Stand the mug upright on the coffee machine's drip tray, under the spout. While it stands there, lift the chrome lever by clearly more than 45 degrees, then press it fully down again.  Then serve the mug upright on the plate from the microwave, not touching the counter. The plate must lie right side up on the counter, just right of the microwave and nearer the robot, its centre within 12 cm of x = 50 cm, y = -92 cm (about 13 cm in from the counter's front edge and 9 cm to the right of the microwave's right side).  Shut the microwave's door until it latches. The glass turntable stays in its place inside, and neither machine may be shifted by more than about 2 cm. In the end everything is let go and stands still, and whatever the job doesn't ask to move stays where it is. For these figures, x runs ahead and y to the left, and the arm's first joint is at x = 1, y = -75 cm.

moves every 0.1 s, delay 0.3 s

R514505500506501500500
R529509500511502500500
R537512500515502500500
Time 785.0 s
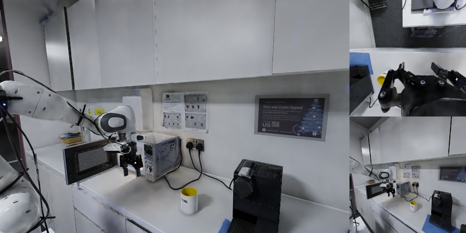C507 R444594437509598481421519558088e347505375

R543515498517502500500
R546516499518502500500
R543515500517501500500
R545515500517501500500
R547514500517501499500
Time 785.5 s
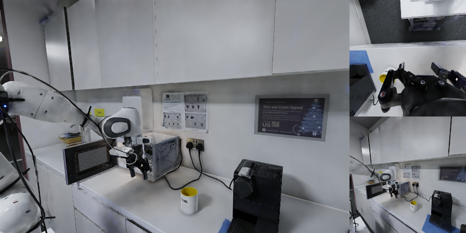C507 R454597437510599495423511563088e350505375

R546512501516501499500
R549511502516502498500
R551511503517502498500
R546509504514502497500
R548509503514503495500
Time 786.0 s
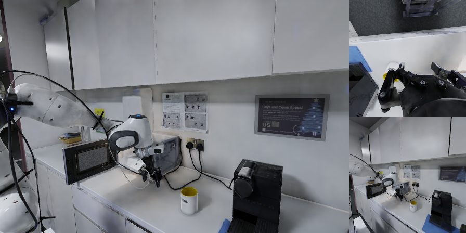C507 R469603435510598517425497566088e358505378

R550509503514505493500
R550508503513507490500
R548507501511509489500
R536504501506507491500
R531502501504508489500
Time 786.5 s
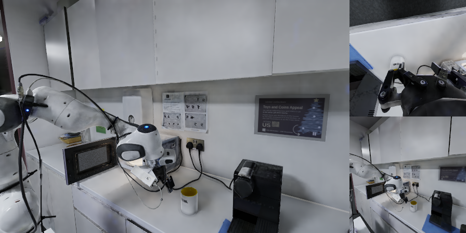C507 R484607436516592536429486569088e366505384

R529499501504509487500
R523498501503508489500
R519500499502509488500
R516500498501510488500
R514500498501510488500
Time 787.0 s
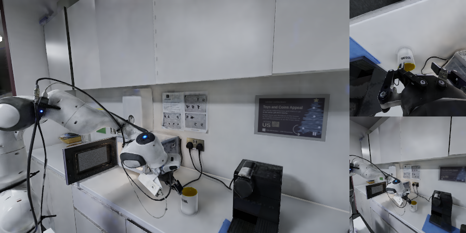C507 R496609436532585541436488576088e371506389

R509500499500507491500
R508500499499506492500
R509499498499507491500
R511499498500508490500
R511500498500508490500
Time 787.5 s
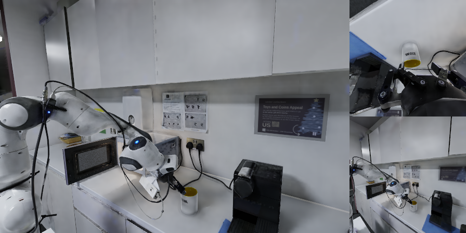C507 R501609436547579538444493583088e373507392

R509500498499505492500
R508499499498503495500
R508497499498501496500
R507496499498500497500
R507495500499500497500
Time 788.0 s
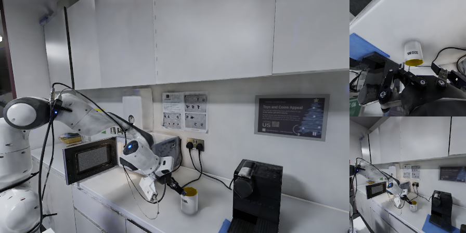C507 R503610436557574535451497587088e373507395

R506495500
R505496500
R504498500
R502500500
hold
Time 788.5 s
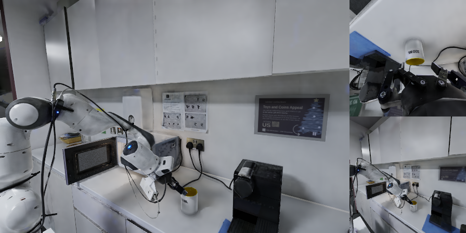C507 R504609435559573534452499587088e374507396

hold
hold
hold
hold
R502509500
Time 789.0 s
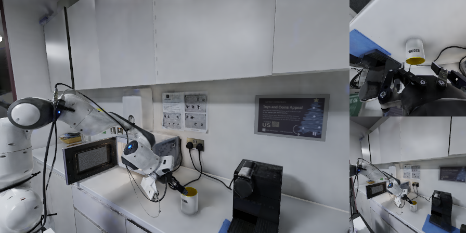C507 R505609436560573533452500587088e374508397

R504518502
R507526503
R510531505
R513528508
R516523509
R517515510
R517510510
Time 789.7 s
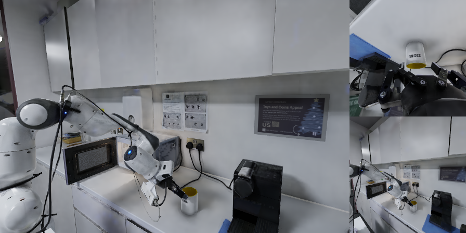C507 R505614435560573533453500588088e377509401

R515506509
R514504508
R512502508
R512502508
R511501508
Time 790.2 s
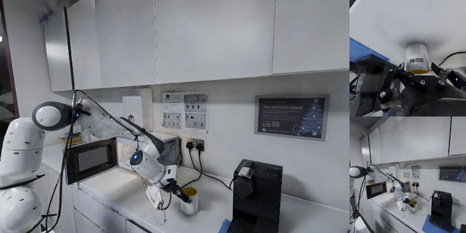C507 R510621438560573532453501588088e383513408

R511501508
R511500508
R511500508
R509500507
R506500505
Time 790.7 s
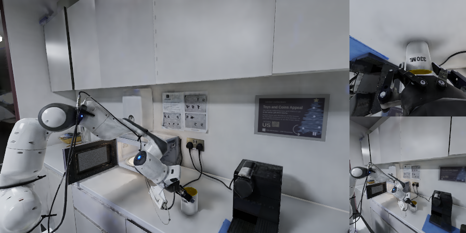C507 R513622440560573532452502588088e385515411

R503500504502500502460
R502500503502500502460
R501499503502500502460
R501499502502500502460
R501499502501500502460
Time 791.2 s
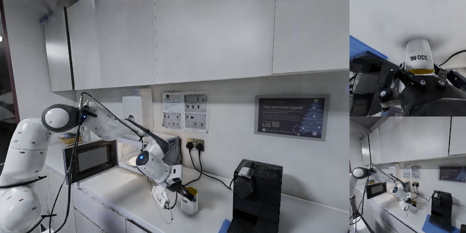C507 R515622441561573532452502588084e387516412

R500500502501500501460
R500500502
hold
hold
hold
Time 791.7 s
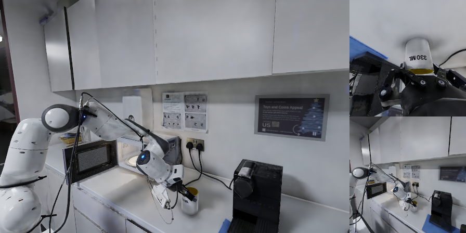C507 R516622441560573532452500588082e387516412

R499493502
R499486501
R499480501
R499474500
R498468499
R497464498
R495469497
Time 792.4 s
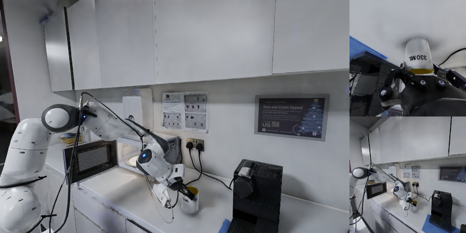C507 R516621442559574532452500588082e387516412

R493477496
R491484495
R492488495
R493489496
R493489496
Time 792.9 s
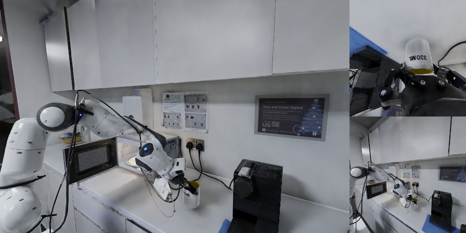C507 R518614443559574533452500588082e385514410

R494489497
R495491497
R497494497
R499498498
hold
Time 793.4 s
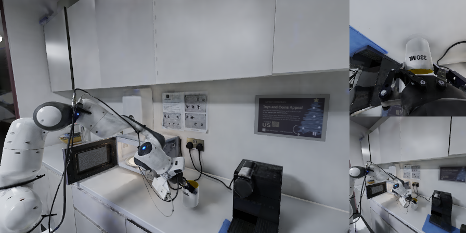C507 R516613442559574533452499587082e383513408

R502502500
R503502500
R503502501
R503502500
R503502500
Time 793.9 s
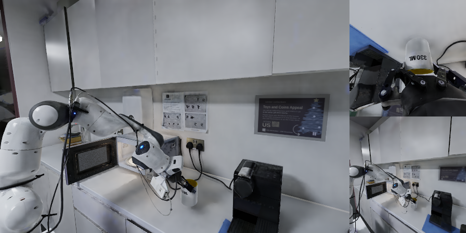C507 R515611441559573533452499588082e382512407

R503502500
R503502500
R503501501
R503500501
R503499501
R503498501
R502499501
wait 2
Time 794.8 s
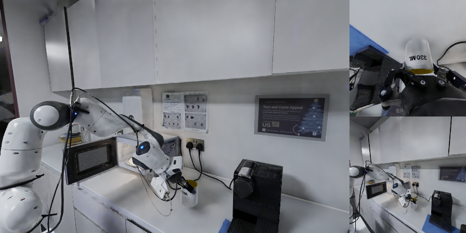C507 R515612441559574533452500588082e382512407

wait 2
R511501490501496500490
R522501480501493500490
R532502472501489500490
R530502474501490501490
R531502473501489500490
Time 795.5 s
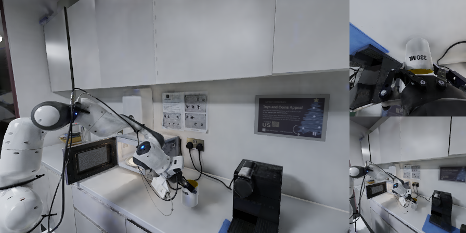C507 R516612441559573533451501587082e383513407

R531503474501487500490
R533503474501486501490
R527503479501489501490
R525502474501487501490
R522501472500485501490
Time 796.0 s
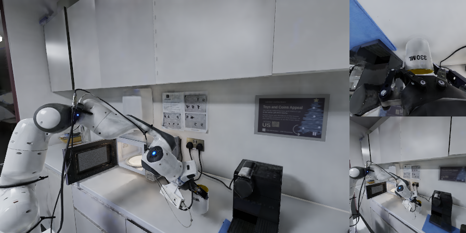C507 R527612429555573540440501580082e390515406

R521500467500483501490
R519497460500481501490
R516496457500480502490
R513495456500480502490
R512495456500479502490
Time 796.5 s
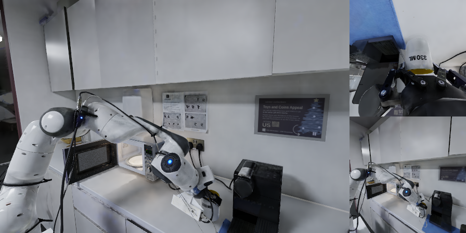C507 R536612418549573549429501570082e399520403

R511495457500479502490
R510497461500480502490
R515500470499482503490
R520502479499484503490
R528506498499488503490
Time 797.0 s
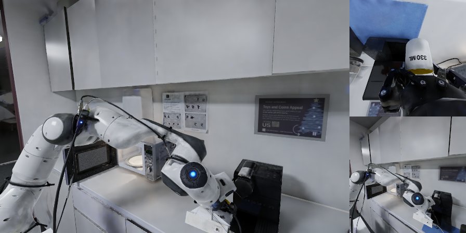C507 R541609400537572559414501552082e409526396

R533510512500492503490
R534512520500494504490
R532511522500497504490
R525508518501498505490
R520505513502499505490
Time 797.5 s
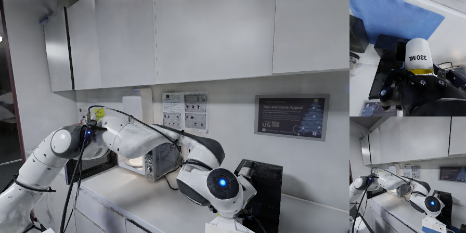C507 R548609393529572562408503539082e418535390

R516503510502500504490
R513501507503500504490
R509502507503500504490
R506503507503500504490
R504504506503501504490
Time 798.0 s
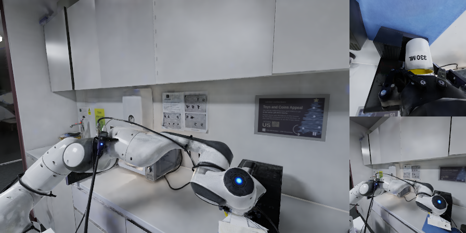C507 R559613399527574562407504536082e426547390

R501505505503501505490
R499505504503501504490
R498505503503501504490
R498505503503501504490
R498503503503501504490
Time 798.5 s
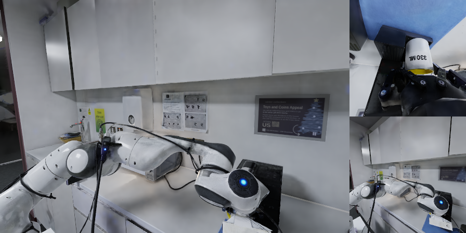C507 R561615400527574562407504536082e428551389

R498503503503501504490
R498503503503501504490
R498503503503501504490
R498503503503501504490
R498503503503500503490
R497503503502500502490
R497502504
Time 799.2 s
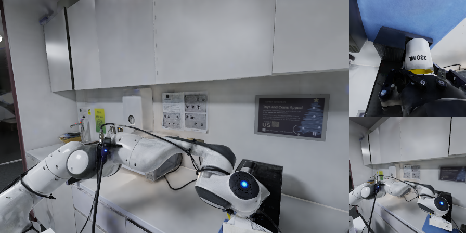C507 R561616400527574562407502537082e429552388

R497502504
R497502504
R497503503
R497503503
R497503502
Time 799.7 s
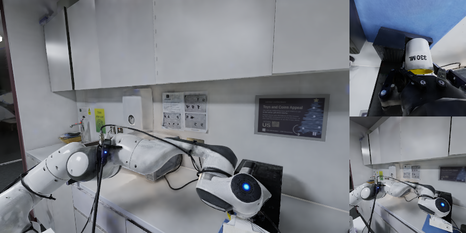C507 R562616400526573563407501538082e429553387

R497503502
R498502501
R499501501
R499501501500499501514
R499501501500499501507
R500501500500499501506
R502500497
R503499493
R503499492
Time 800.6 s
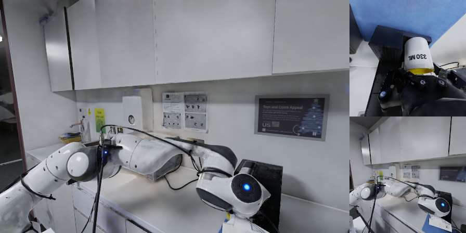C507 R561616402524572565407499536088e429553387

R503498493
R502498493
R502498495
R501498496
R500499498
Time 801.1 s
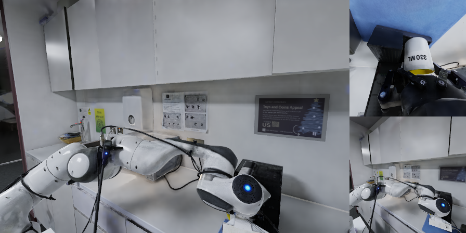C507 R561617402524572565407498536088e430554387

R499500498
R497500498
R495499496
R493498495
R492496493
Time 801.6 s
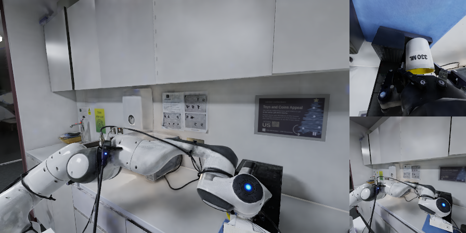C507 R561616401525573564407499537088e430554387

R490494492
R489492490
R488490489
R487486486
R486483484
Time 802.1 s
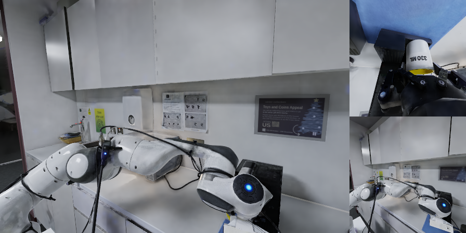C507 R561616399524573563407499537088e430553386

R485470479
R485458474
R488444473507503495486
R491434473513507491486
R493432480519510489489
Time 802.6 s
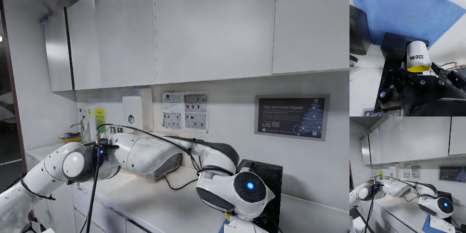C507 R559612393524574563407499537088e428551384

R492433490523511487500
R491440506525511487500
R490446519525511486500
R489453531525511487500
R487457537525512487500
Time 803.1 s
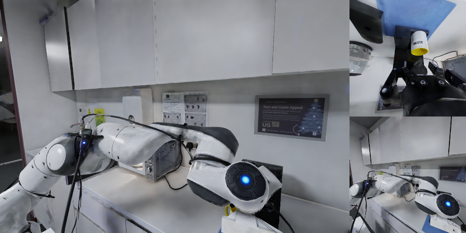C507 R559589383537561570411502546074e423542379

R486472529518509491500
R485487519510507494500
R486497510505505497500
R489501506502504497500
R491502504502503498500
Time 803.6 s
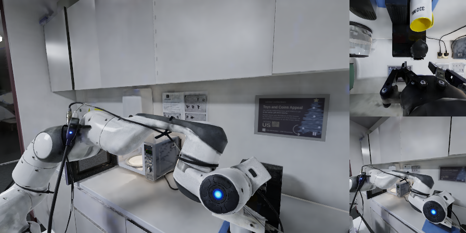C507 R560571390551535579416499555074e415531380

R493502504501503497500
R493504504501503499500
R493508502
R494511500
R496512498
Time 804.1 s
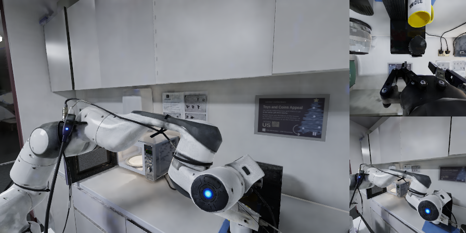C507 R558569392554531578418500557074e412528381

R498509497
R501505498
R502501499
R503498499
R503498499
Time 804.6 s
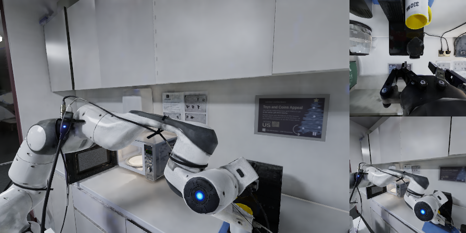C507 R556571393555531577419499558074e410526382

R503498499
R503498499
R503498499
R502499499
R502500499
R502501499
R501502500
R501502500
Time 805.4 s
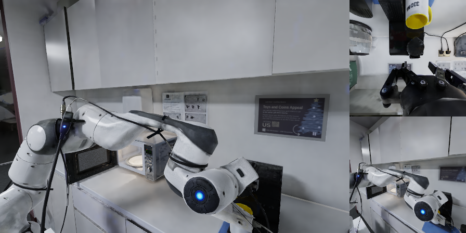C507 R556571393555531577419500558074e410526382

R501503500
R507504509503499498500
R513504517507499496500
R518505525509499493500
R520506528510499492500
R519506525508500492500
R518505522507500493500
R515502516504500494500
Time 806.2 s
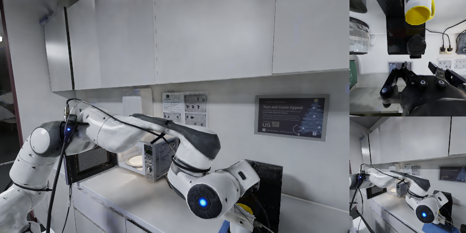C507 R559571397556524579419498558074e412528382

R513501513502500496500
R509499507500500497500
R506498503
R504498501499501498460
R503499500499501498460
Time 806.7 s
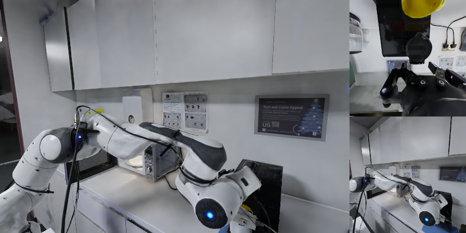C507 R565574405557515581418497557074e416533383

R502499500499501498460
R501500501499501498460
R501500501500500499460
R500500500500500499460
R500500500500500499460
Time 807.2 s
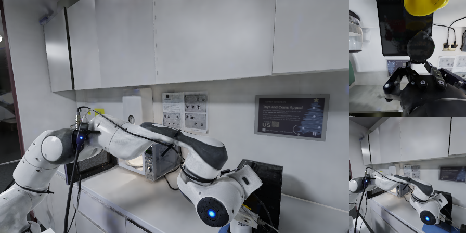C507 R566573405557514581418498558051e417533383

R500500500500500499460
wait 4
R501494501494500503490
R501488502489500507490
R503482504484500510490
R504476506480501513490
R506473508480501514490
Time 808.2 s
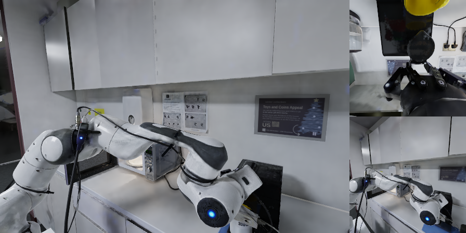C507 R566573405557514581418499558049e417533383

R508471511480501513490
R510472514481501513490
R511476515481501514490
R512480516481501515490
R512483517481501516490
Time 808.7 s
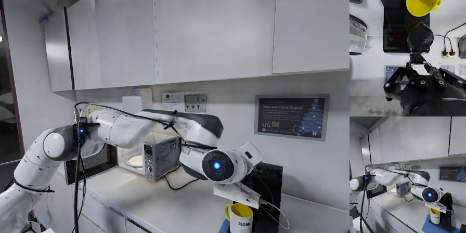C507 R567567407553540575418501557049e417533386

R509488513487501513490
R506492509492502509490
R503495504495502506490
R500498500497502505490
R499499498497502505490
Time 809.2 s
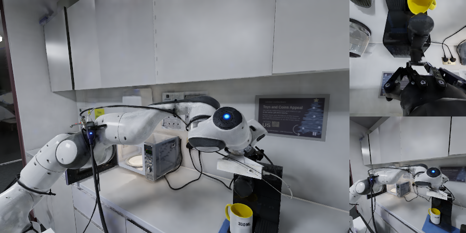C507 R570561412546560565418502557049e423541388

R498500497498502505490
R498500496498502505490
R498500496499502504490
R498500496500502503490
R498500496500502503490
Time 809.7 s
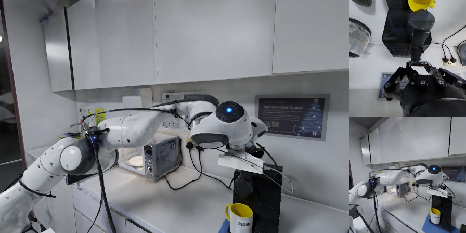C507 R571561414545563564418502557049e426546387

R498500496501502502490
R498500496501502502490
R498499496
R498499497
R499499497
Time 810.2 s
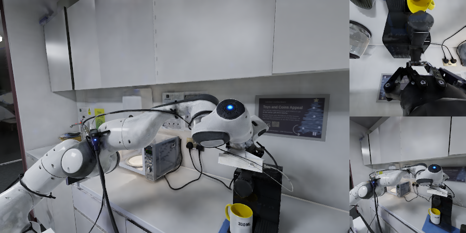C507 R571561413544564563418501557049e427548386

R499499498
R499499498
R499499498
R499499498
R500498499
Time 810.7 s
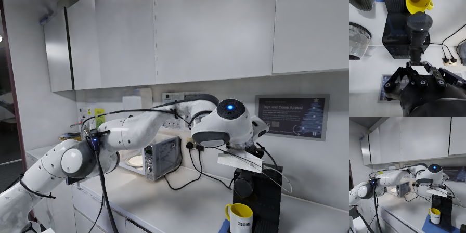C507 R571561413544565563418499558049e427548386

R500498500
R501497500
R501497501
R501497501
R501497502
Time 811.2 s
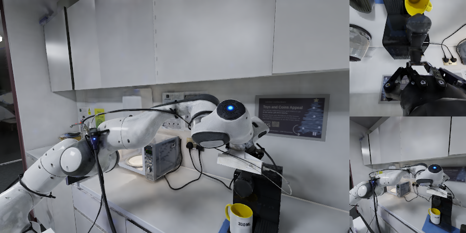C507 R570561412543565563419498559049e427547386

R502497502
R502497502
R502497502
R502497502
R502497502499499498514
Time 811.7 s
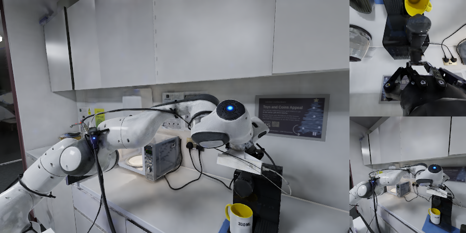C507 R570561412544565563419498559049e426547386

R502497502499499498514
R502497502499499498514
R499501503500499500508
R498508505
R498513505501499503500
R499513504500499503500
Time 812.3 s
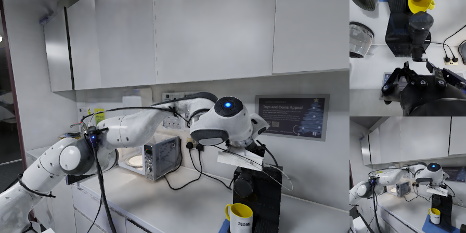C507 R571558411546564562419501559063e426546386

R499511503
R498507502
R498502501
R498499501
R502492505506500497500
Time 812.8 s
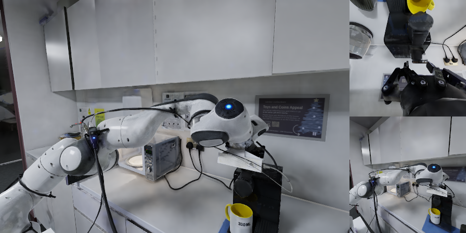C507 R571560412545564562419501559063e426546386

R506487510511500493500
R510482514516500489500
R511480515519500487500
R507485509515501490500
R503489503510501494500
